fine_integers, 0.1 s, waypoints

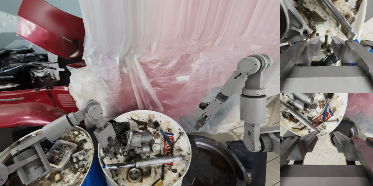R 558 -290 269, 15 16 -98, 71 -70 0, 41. L 533 159 41, -15 -23 -96, -81 59 -2, 27. Base. Camera 102 2 786, 82 1 -58, 1 -100 -1
55757,-28973,26858,-28052,-11700,-3042,4114,53317,15937,4072,13103,-25824,2019,2660,0,0,0

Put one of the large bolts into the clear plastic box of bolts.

55664,-28915,26915,-28051,-11589,-3016,4040,53324,15946,3791,13307,-25785,1995,2046,-3,5,4
